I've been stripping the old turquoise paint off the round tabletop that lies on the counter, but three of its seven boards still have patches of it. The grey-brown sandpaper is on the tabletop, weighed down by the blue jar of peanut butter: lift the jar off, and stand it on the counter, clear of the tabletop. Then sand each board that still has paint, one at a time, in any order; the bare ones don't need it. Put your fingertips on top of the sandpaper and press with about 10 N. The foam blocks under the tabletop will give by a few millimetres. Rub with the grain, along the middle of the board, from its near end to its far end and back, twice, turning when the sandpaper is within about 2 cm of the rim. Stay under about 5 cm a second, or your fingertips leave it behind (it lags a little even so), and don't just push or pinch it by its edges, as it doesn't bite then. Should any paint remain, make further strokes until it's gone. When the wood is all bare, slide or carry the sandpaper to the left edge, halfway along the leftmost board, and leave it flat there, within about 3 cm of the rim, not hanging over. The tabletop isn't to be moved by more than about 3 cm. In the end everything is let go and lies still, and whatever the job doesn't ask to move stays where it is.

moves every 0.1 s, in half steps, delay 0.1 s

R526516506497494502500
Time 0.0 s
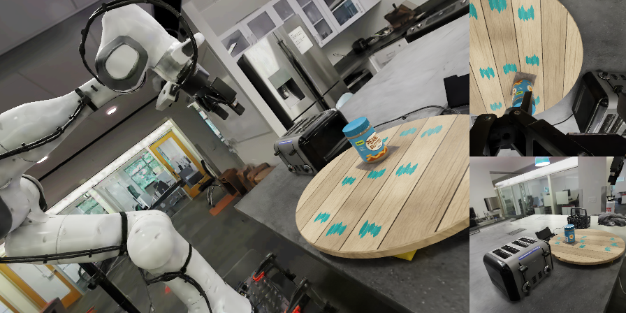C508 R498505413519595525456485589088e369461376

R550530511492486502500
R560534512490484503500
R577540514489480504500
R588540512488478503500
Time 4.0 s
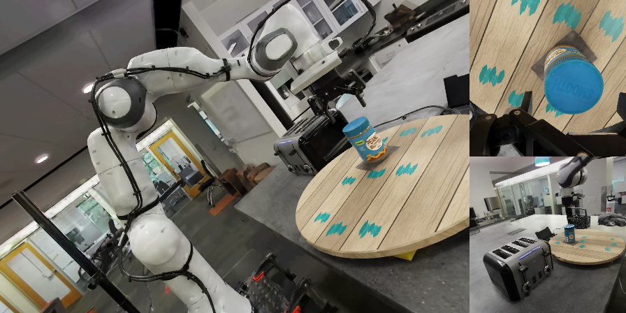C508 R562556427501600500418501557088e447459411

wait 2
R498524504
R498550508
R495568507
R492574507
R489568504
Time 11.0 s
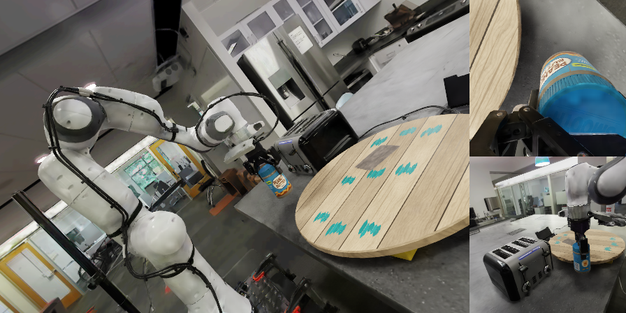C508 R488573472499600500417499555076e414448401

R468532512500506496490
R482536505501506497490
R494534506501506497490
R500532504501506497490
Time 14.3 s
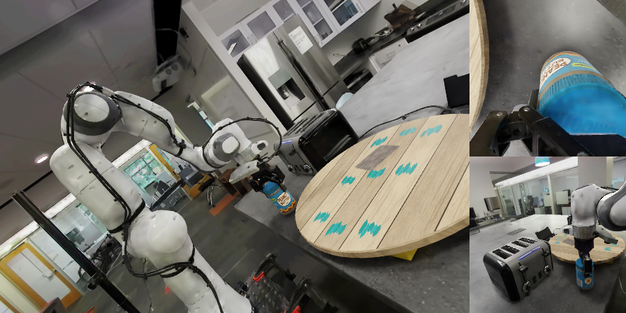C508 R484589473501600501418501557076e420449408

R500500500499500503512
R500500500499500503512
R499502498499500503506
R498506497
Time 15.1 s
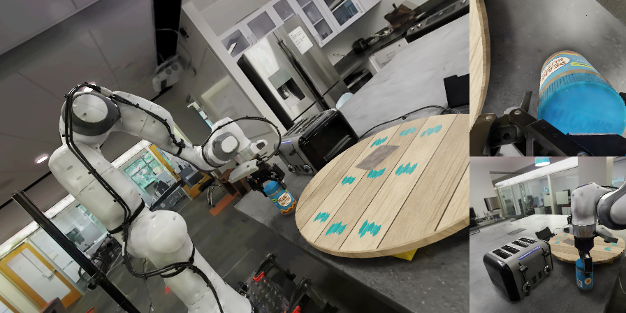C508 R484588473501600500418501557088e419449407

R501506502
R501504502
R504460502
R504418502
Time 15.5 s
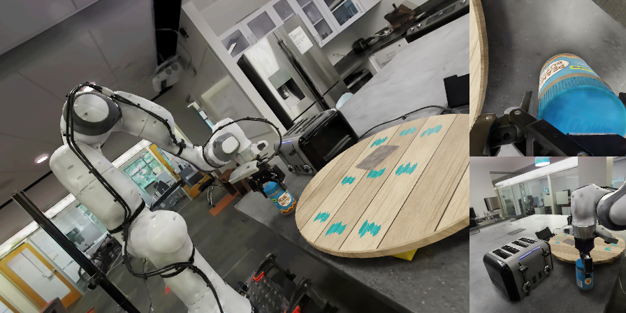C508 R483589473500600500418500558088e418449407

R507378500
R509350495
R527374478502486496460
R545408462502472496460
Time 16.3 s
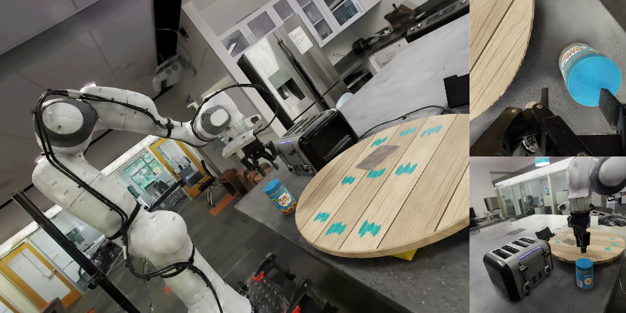C508 R495566467499600502408498540048e412447397

R583510452495460496468
R577508458495464496476
R583508455495462496486
R586508453495458496495
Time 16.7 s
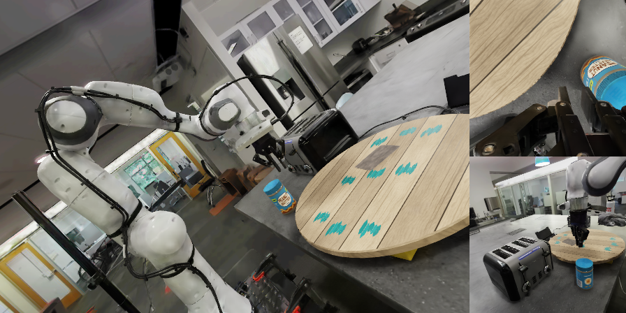C508 R503567461499600502403498525017e416448399

R579506457495462496500
R584508454496462498500
R587508455498460497500
R578508460498464497500
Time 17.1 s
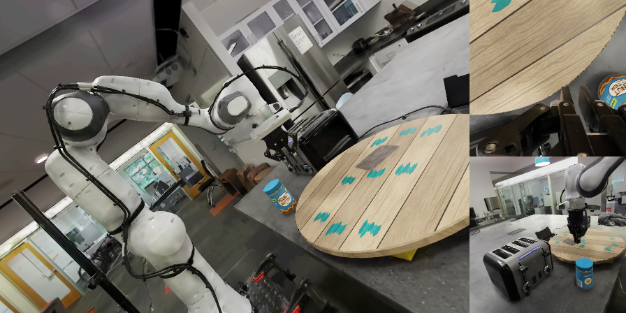C508 R514568454500600502400499506015e421449401

R580508459499462498500
R583508459499460498500
R576506463499464498500
R581508460497464499500
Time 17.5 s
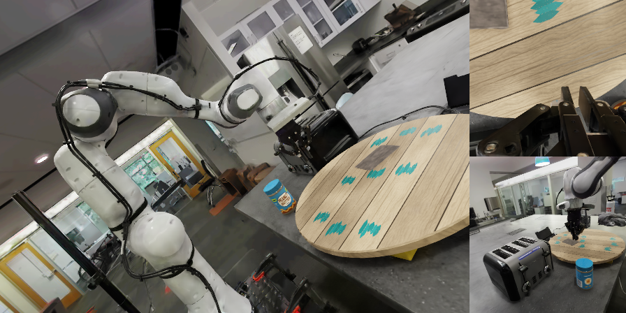C508 R526569447500600501401501484015e427450405

R583508459498462501500
R576508463498464501500
R581512460500462500500
R585518458500460500500
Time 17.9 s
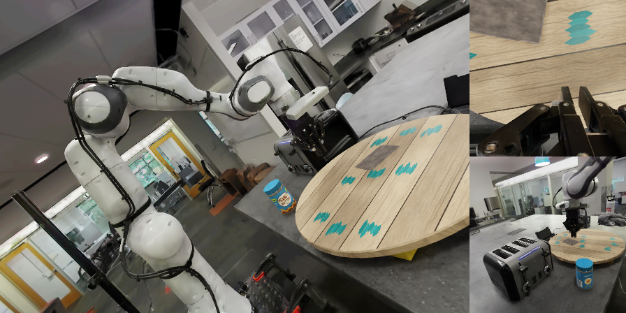C508 R536570441500600501406500466015e434452408

R572518465500466500500
R576526463498472501500
R576534463498478501500
R574536464500482500500
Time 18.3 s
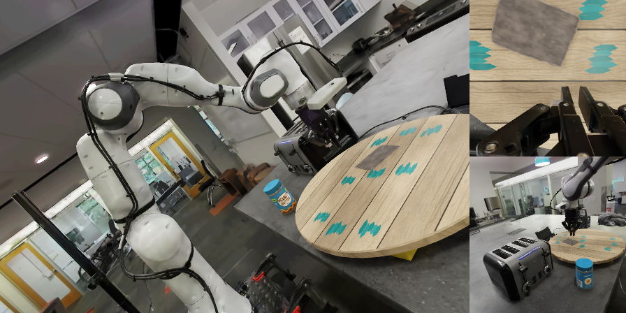C508 R545573436500600501412500453015e440455411

R569540467500488500500
R558540473500494500500
R549534481
R541530488
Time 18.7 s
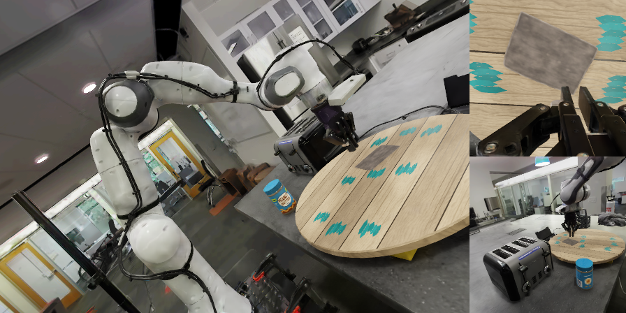C508 R553578430499600501415499448015e448460413

R536524491
R533518493
R528514493
R527514494
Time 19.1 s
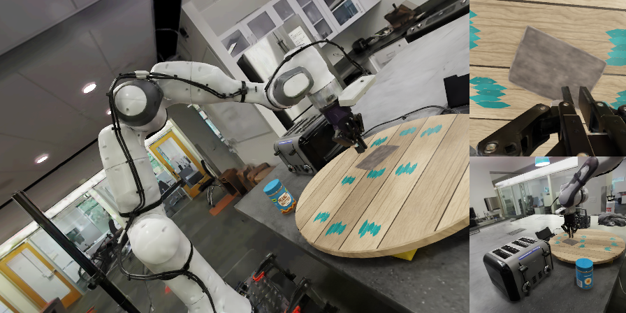C508 R557582429498600500415499448015e452462415

R527514494
R525514495
R521512497
R518508499
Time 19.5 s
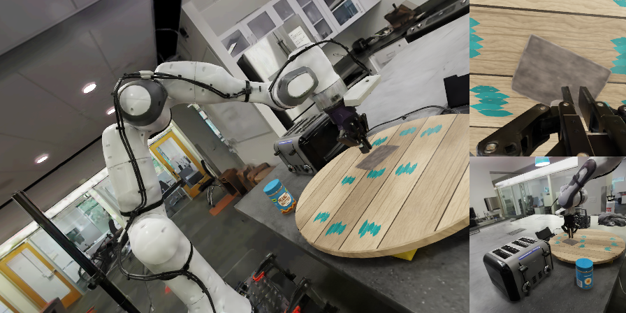C508 R559584427498600500415498448015e454464415

R514504501
R513502502
R513500502
R512500500
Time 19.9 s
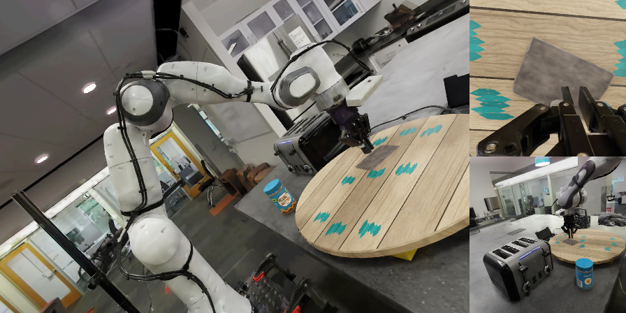C508 R560584427498600500415499447015e455465415

R509502499
R505502501
hold
hold
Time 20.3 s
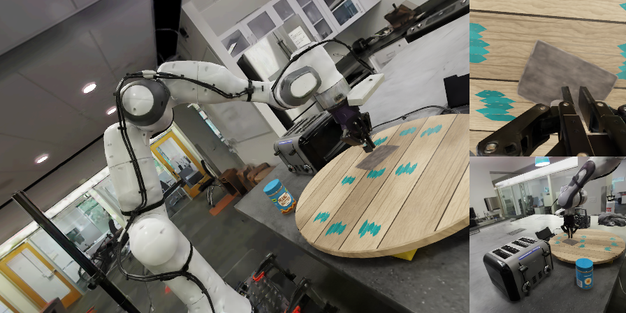C508 R561584427499600501415500448015e455465415

hold
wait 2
R516500512500498500500
R532500523
R532500523
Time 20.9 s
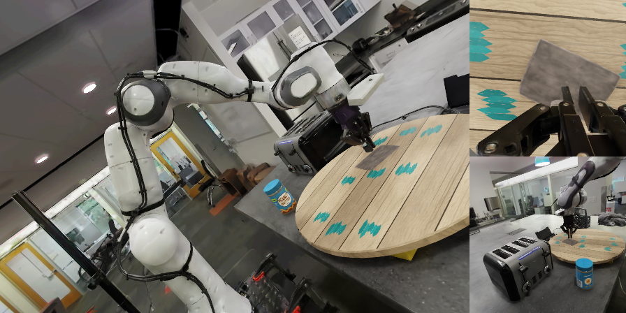C508 R562584429500600501415501447015e456466415

R528508521
R522512515
R512520509
R505524504
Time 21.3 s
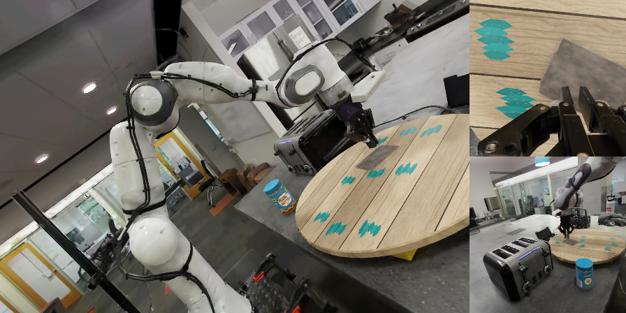C508 R567586432502600501416502446015e459468417

R500526500
R498524501
R500520500
R500518500
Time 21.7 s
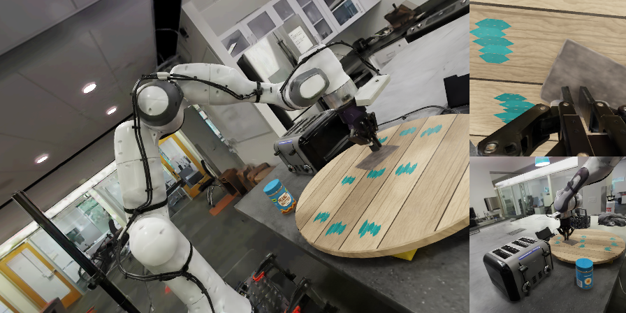C508 R566589432500600501415501447015e460470418

R503516501
R503518501
R503512501
R503508501
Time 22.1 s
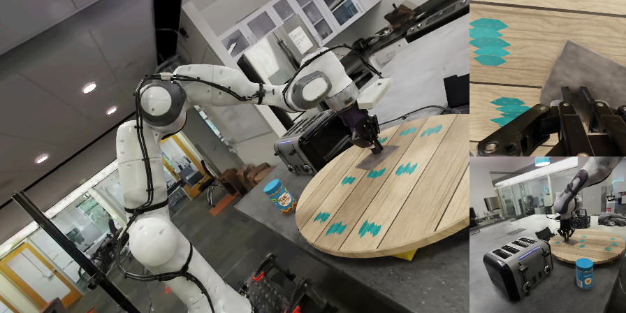C508 R566592432499600501415500447015e462471418

R503508501
R503508501
R503506501
R503506501
R503506501
R503506501
R502504499
R502504499
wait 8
R490504487502498499500
R481504474504498500500
R473504465
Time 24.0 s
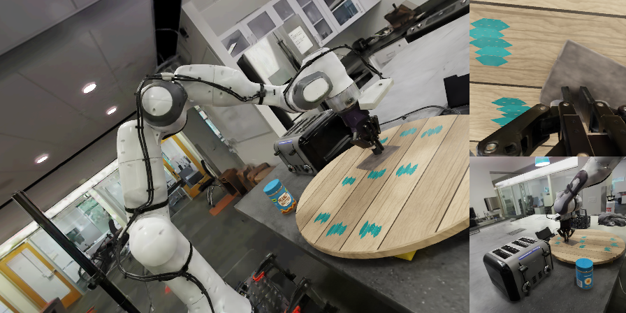C508 R567592432500600502416501446015e462471418

R463502456505500501500
R455502450
R448502445
R441502446
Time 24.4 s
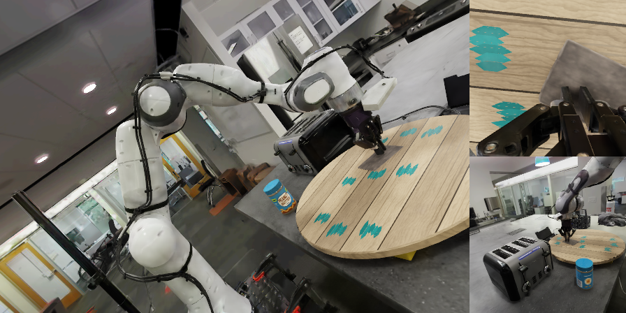C508 R567592429501600505416504446015e462470416

R436504449
R434504450499500505500
R433504451500500507500
R430504450498500508500
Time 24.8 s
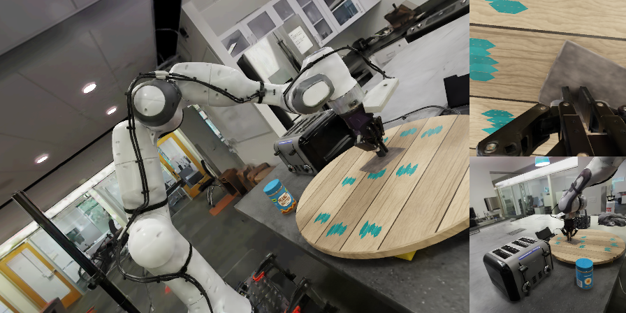C508 R566592425502600506416505446015e460469414

R427504450498500508500
R428504451498500508500
R427504450497500506500
R427504450497500506500
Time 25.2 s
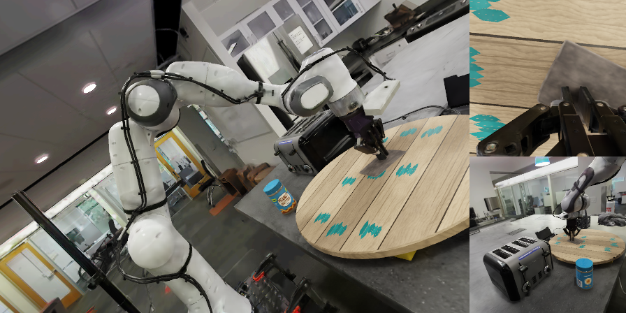C508 R563592421502600506416505447015e459467412

R425504451497498506500
R425504451498498508500
R425504451496498509500
R425504451496500509500
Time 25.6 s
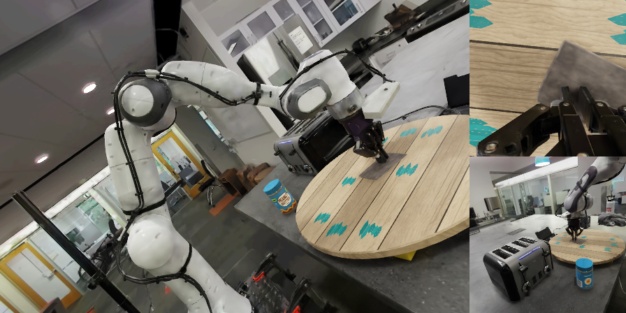C508 R560592418502600506416505446015e457465411

R427504450495500507500
R425504451497500506500
R424504449497498506500
R424504449495498507500
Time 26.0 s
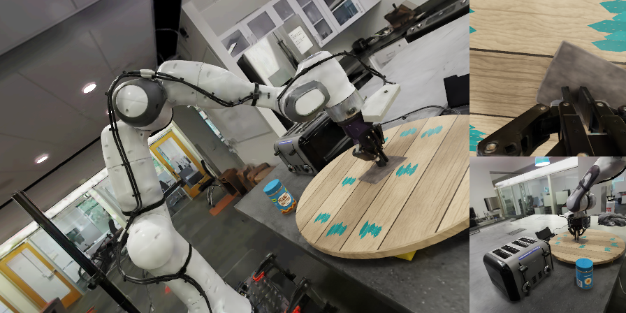C508 R558592414502600506415506447015e456464410

R424504449496498509500
R425504451496498509500
R425504451495498507500
R425504451495498507500
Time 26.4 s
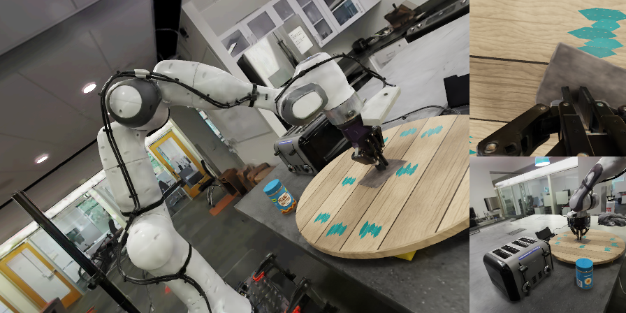C508 R554592410502600507416505447015e454462408

R425504451497498506500
R426504448497498506500
R426504448497498506500
R427504450495498507500
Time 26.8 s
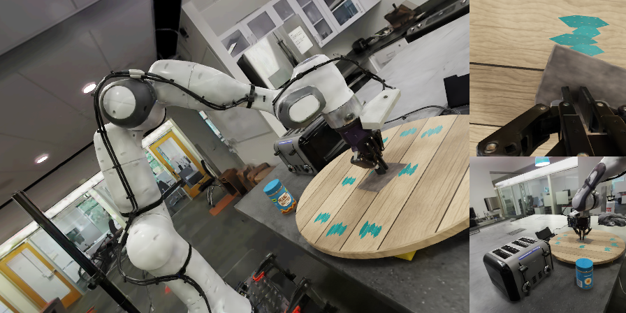C508 R551592406502600507416505447015e452461406

R426504452495498507500
R427504454495498507500
R429504457498498508500
R431504461498498508500
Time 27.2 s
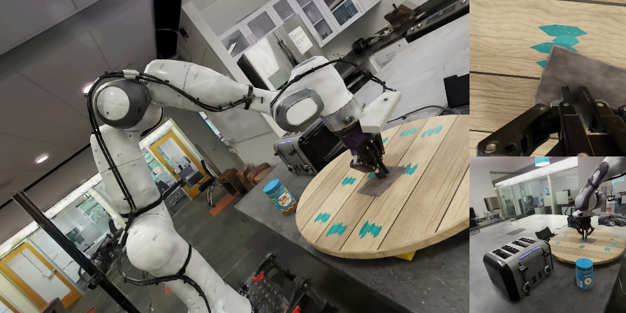C508 R549592402502600506416505447015e450460405

R441504474498498508500
R448504486497500506500
R455504494497500506500
R458504499497500506500
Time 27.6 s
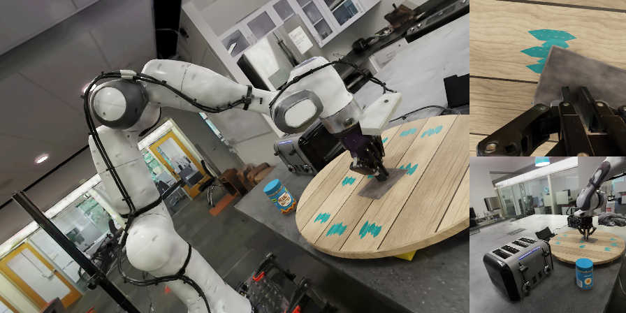C508 R548592401502600506416505447015e450459404

R458504499497500506500
R458504499497500506500
R458504499497500506500
R458504499497500506500
R458504499497500506500
R460504498498500508500
R460504498500502507500
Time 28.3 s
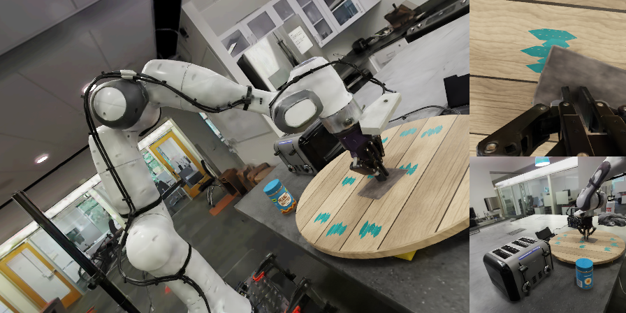C508 R548592401502600505416505446015e450459404

R460504498500502507500
R460504498500502507500
R460504498500502507500
R460504498500502507500
R460504498500502507500
R460504498500502507500
R500500500500500500500
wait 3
R489502488499502503500
R474502475499504505500
R465504467500506507500
R457504458498508508500
R450504453498508508500
R443504452498510508500
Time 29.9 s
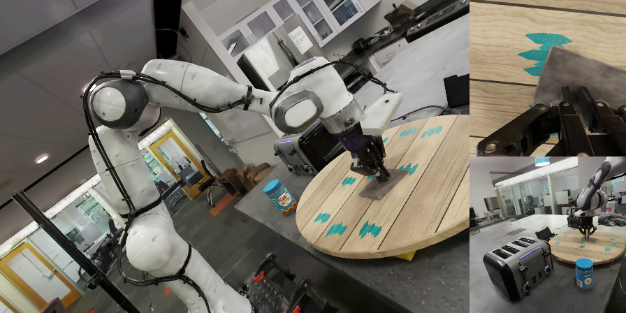C508 R547592399502600505415504447015e449459404

R439504454498510508500
R436504456498510508500
R435504459498510508500
R434504462498510508500
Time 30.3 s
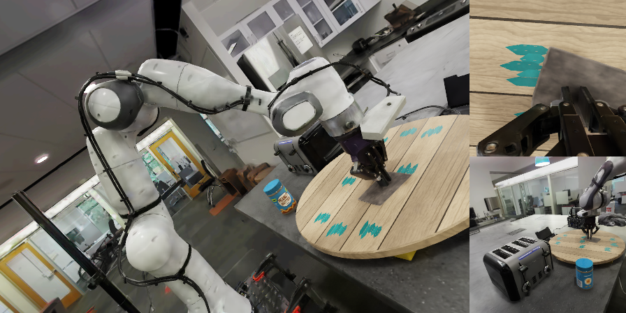C508 R544592394501600505414504450015e448458403

R435504463498510508500
R435504463500510507500
R435504463499510505500
R435504463499510505500
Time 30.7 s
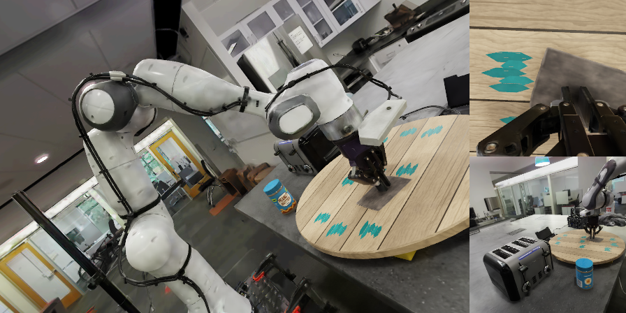C508 R542592391501600505413503452015e447457401

R434504466497510506500
R434504466497510506500
R437504467497512506500
R437506467499512505500
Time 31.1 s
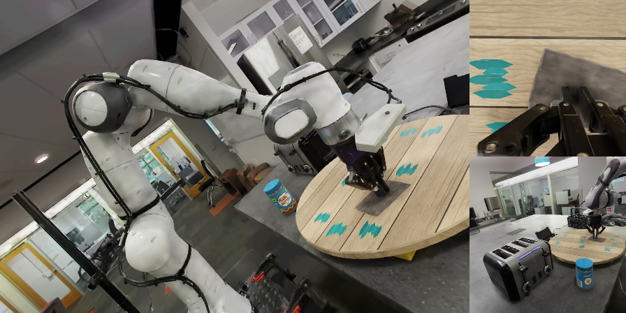C508 R538592388501600505411503454015e445456400

R437506467499512505500
R436504465499512505500
R434504466499512505500
R434504466499510505500
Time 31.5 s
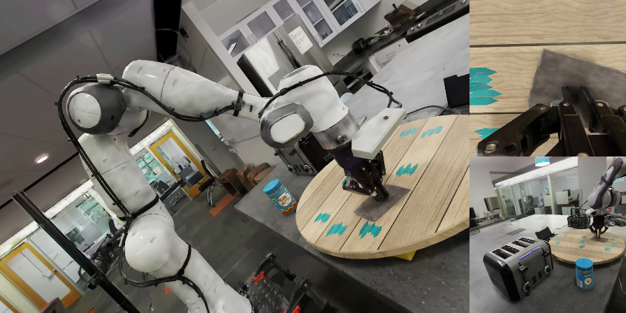C508 R535592384501600505410503457015e443455399

R435506468499508505500
R436506470499506505500
R436506470499506505500
R436506470500504507500
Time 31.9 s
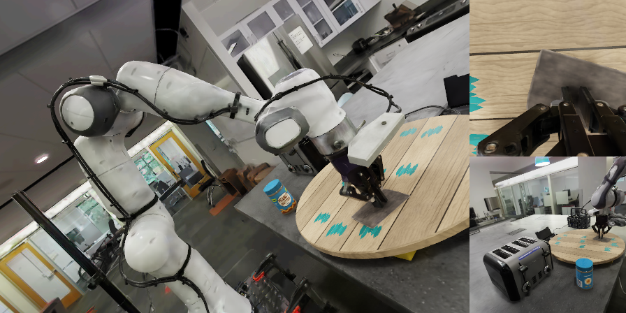C508 R531592381501600505409503459015e440454397

R437506467500504507500
R437506467499504505500
R435506468499502505500
R435506468
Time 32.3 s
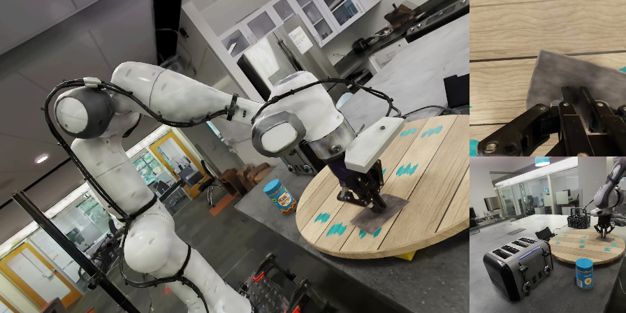C508 R528592377500600504408502461015e438453396

R436504470
R435506468
R436506470
R436506470
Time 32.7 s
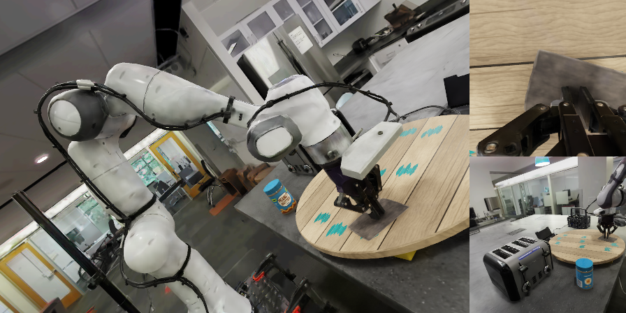C508 R525592375500600504408502461015e437453395

R436506470
R439506470
R445506476
R455506486
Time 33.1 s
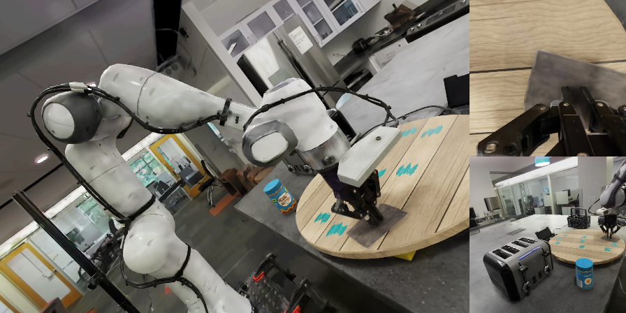C508 R521592371500600504408502462015e435452394

R464506498
R470506504
R474506508
R479506512
R479506512
R479506512
R479506512
R479506512
R479506512
